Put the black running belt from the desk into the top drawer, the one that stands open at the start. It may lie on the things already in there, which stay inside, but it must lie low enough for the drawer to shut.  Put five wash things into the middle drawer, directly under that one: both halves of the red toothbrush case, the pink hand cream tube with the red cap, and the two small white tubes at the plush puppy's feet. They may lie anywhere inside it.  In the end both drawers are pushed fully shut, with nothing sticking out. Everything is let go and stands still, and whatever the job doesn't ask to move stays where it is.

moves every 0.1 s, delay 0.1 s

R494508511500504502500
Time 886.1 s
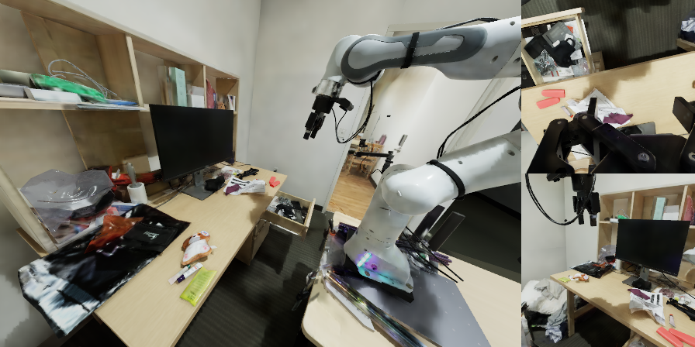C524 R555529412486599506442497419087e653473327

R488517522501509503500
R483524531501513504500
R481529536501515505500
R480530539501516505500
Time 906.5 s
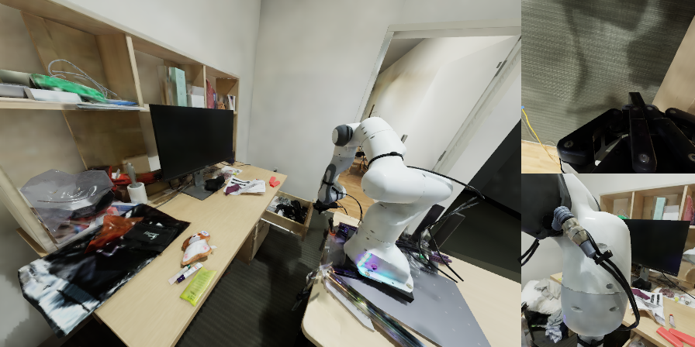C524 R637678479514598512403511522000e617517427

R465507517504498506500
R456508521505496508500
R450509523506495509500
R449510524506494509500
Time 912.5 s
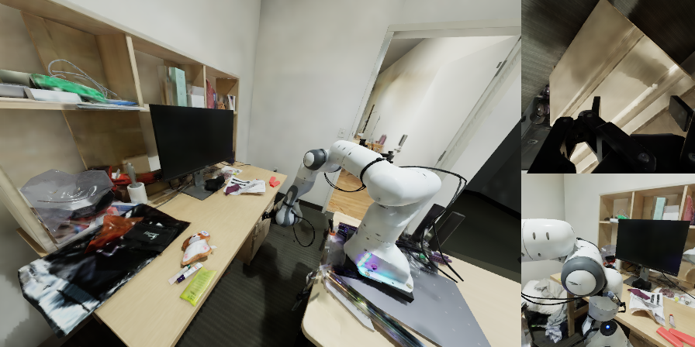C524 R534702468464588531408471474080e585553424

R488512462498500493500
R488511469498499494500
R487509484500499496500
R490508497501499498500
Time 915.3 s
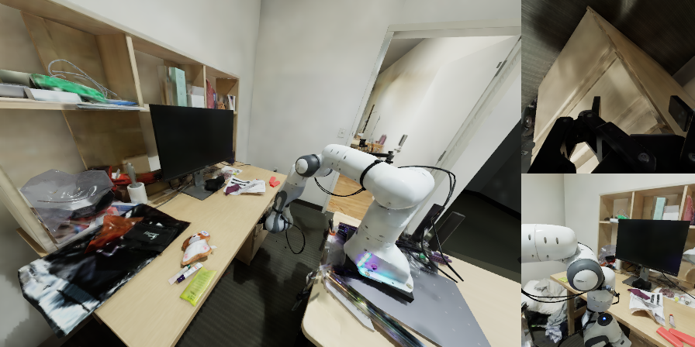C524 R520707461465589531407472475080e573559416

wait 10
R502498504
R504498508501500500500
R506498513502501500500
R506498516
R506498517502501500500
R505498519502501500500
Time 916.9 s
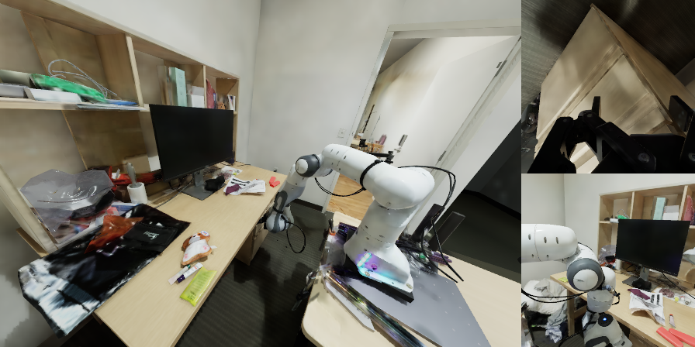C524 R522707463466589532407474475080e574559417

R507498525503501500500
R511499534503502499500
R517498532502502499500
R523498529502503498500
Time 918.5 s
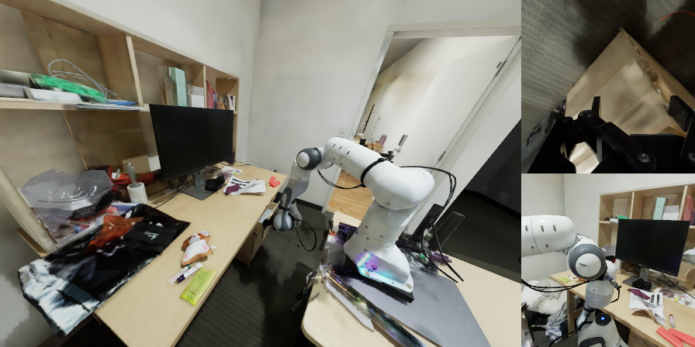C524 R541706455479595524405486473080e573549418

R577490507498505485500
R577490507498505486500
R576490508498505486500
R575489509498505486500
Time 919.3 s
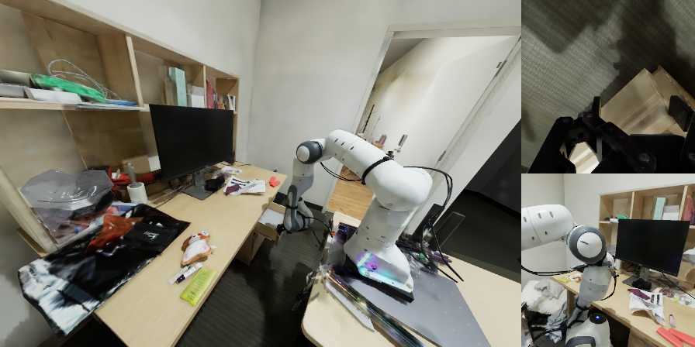C524 R569704442502599512404505473080e570539416

R557489518501504489500
R545490524503504492500
R540490527504503493500
R537490528504503494500
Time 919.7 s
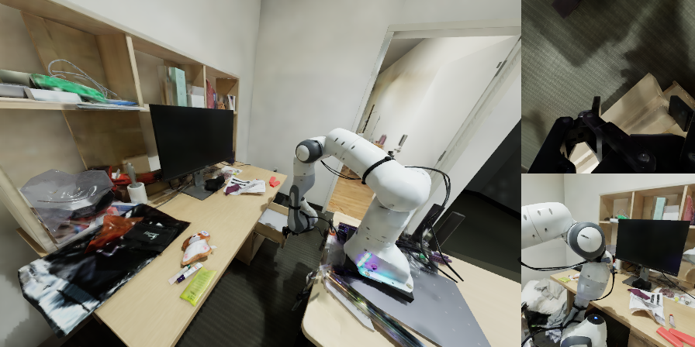C524 R578703437510599508404512473080e568537414

R535491529504503494500
R534491529504503495500
R533491530505503495500
R532491530505503495500
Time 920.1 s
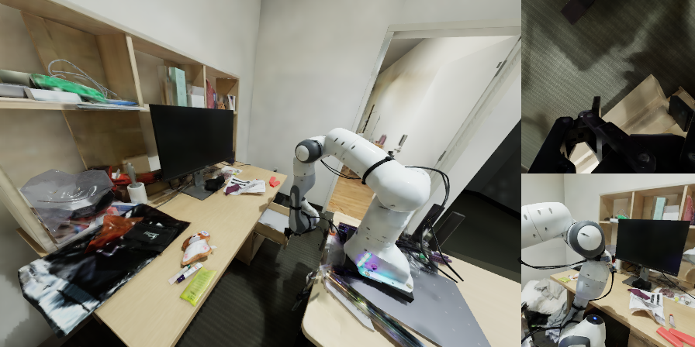C524 R582703435513599507405515473080e567536414

R532491531505503495500
R531491531505503495500
R528491532505503496500
R526491534505503497500
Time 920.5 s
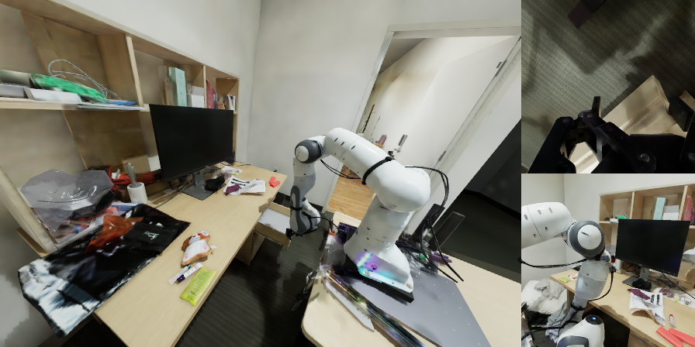C524 R585702433516599506405517473080e567536413

R524491535505503498500
R523492535506503498500
R522492535506503498500
R522492536506503498500
R522492536506503498500
R522492536506503498500
R513490523505503499500
R505489511504503500500
R497488499504503501500
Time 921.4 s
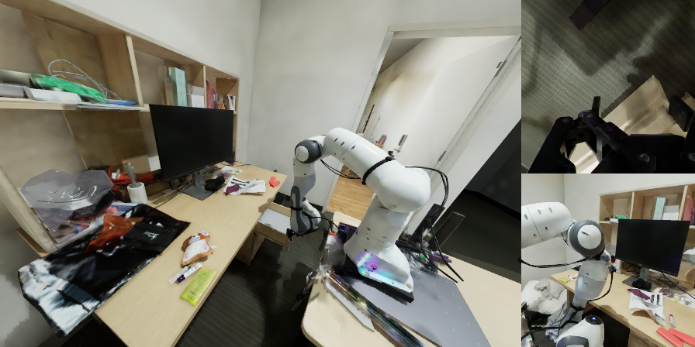C524 R586702433517598505405518473080e567536413

R489468501503503504500
R482450504502502507500
R478434516501505508500
R476423527500508509500
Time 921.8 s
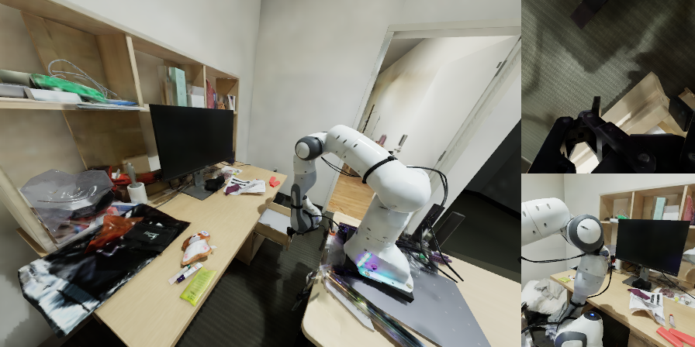C524 R585696434516598508405517475080e567530412

R478422534499511508500
R481424538498514507500
R482427539498515506500
R484431540498516505500
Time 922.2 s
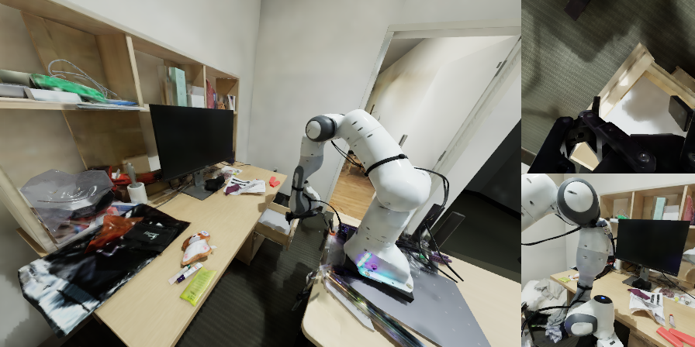C524 R580675444511599507402512485080e574509409

R484434540499517504500
R484436541499517504500
R483437544500517503500
R483438546500517503500
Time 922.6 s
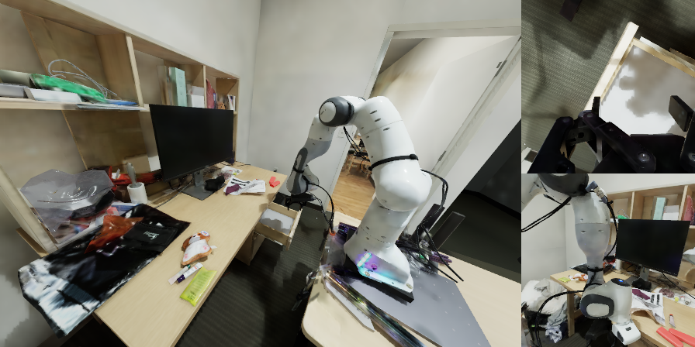C524 R577656456508600504400508500080e581494403

R482439548500517503500
R481439548500518503500
R479443552501519502500
R477446555501519502500
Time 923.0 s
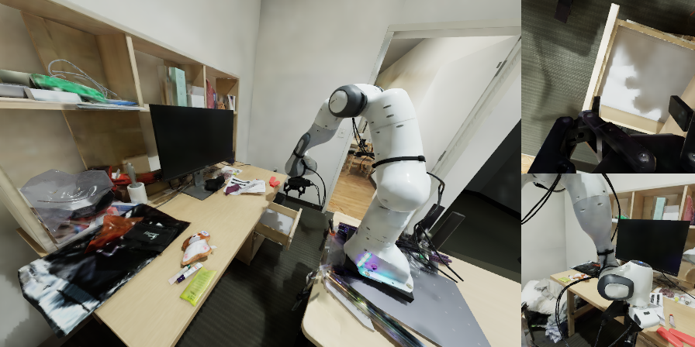C524 R573638469506600502401506516080e586485397

R475458554501519502477
R473470552501519502478
R474479550500519501481
R472491550500519500490
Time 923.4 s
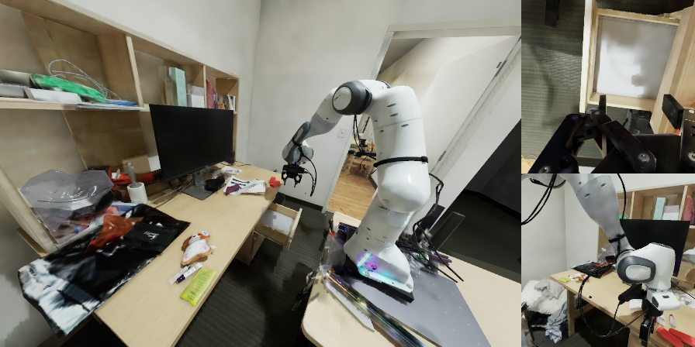C524 R566624481503600501406502533063e587483395

R470500552500519500500
R470507551501518500500
R477511543501514499500
R480512539501512499500
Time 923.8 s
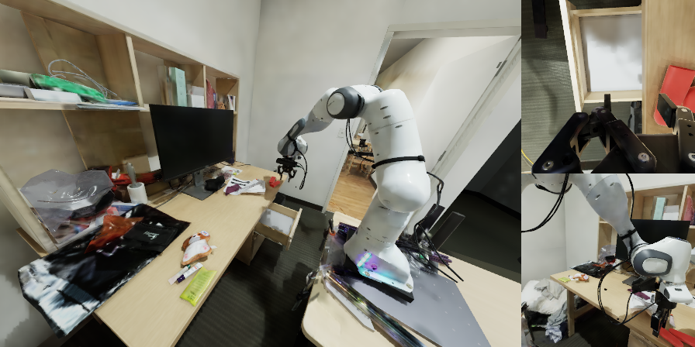C524 R558621491500600499413501548058e584487398

R483511536501511499500
R484509534501511499500
R487508532501510499500
R489507529501509499500
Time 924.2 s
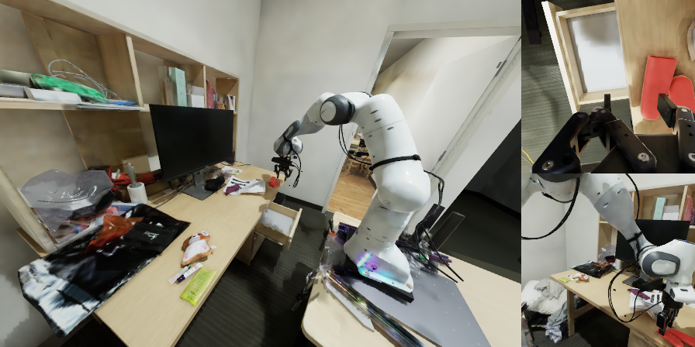C524 R553622498500600499417500556058e581492402

R491507526501508499500
R492507524501507499500
R493507523501506499500
R493506522501506499500
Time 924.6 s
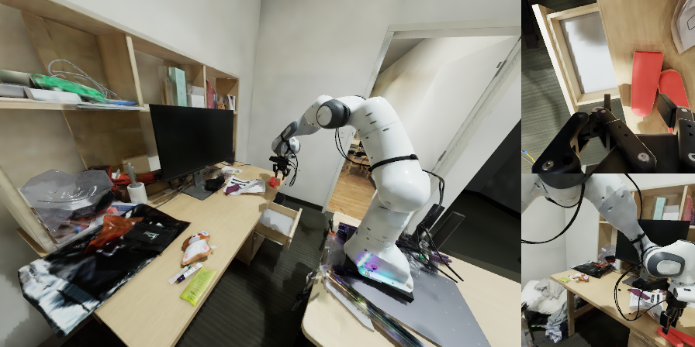C524 R550623501500600499420500561058e579496404

R494506522500506499500
R496506519500505499500
R498506517501504499500
R499506515501503499500
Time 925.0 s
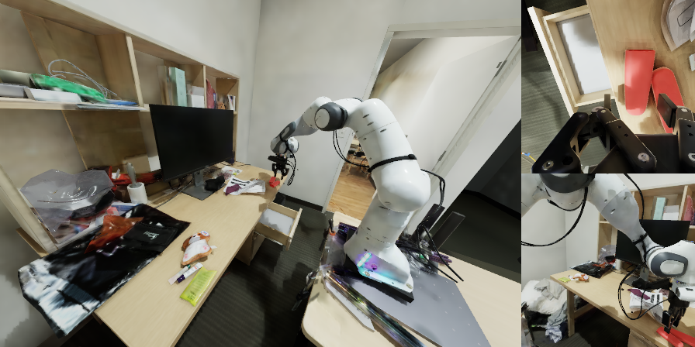C524 R548623503500600499422501563058e579498405

R500506514501503499500
R500505513501503500500
R500505513501503500500
R499504511
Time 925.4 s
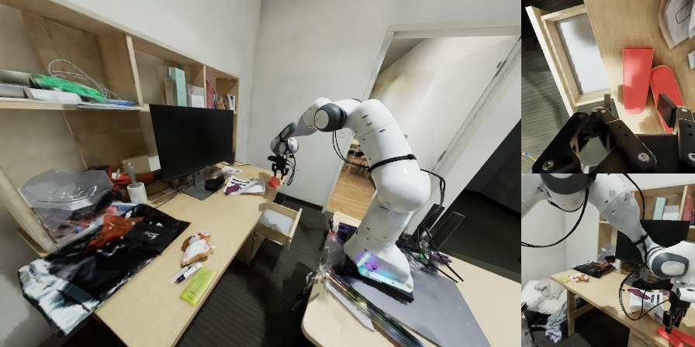C524 R548623504500600499423500564058e579499406

R498503508
R497502504
R497500501
R498499499
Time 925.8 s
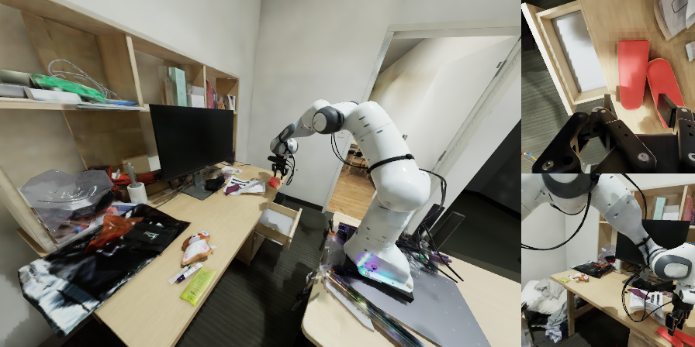C524 R548625507500600500424500565058e578501407

R500498499
R501498498
R502499498
R501499498
R501499498
R501499498
R501498498
R501498498
R501498498
R501498498
R501498498
R501498498
R501499498
R502499498
R502499498
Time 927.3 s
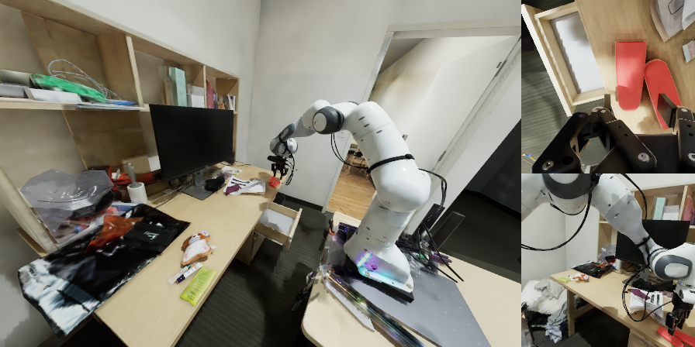C524 R548625507499600500424500565058e578501407

hold
hold
hold
hold
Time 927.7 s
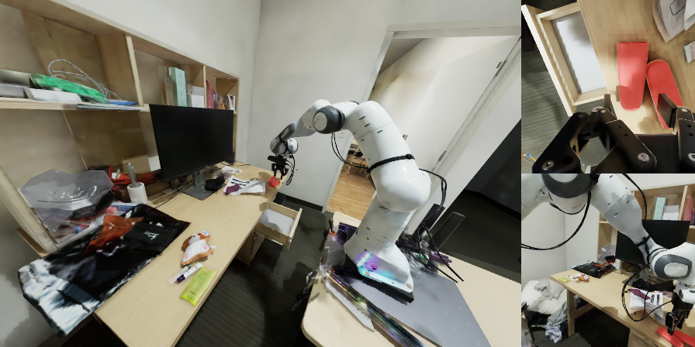C524 R548624507500600500424500565058e579501407

hold
hold
R501511503500503500490
R501519504500505500490
R501522505500506500492
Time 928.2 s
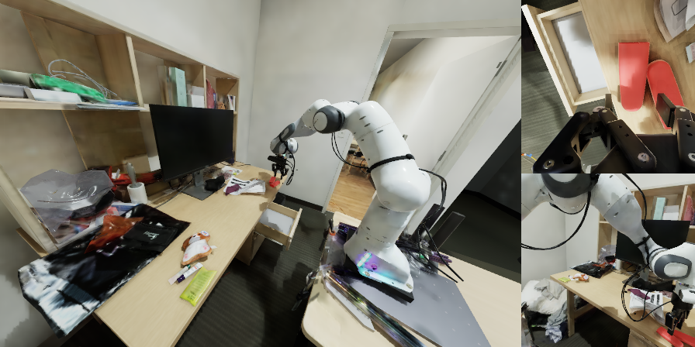C524 R549625506500600499424500565051e579501407

R500526506501506500500
R498527508502504500500
R497523509502503501500
R496521510502503501500
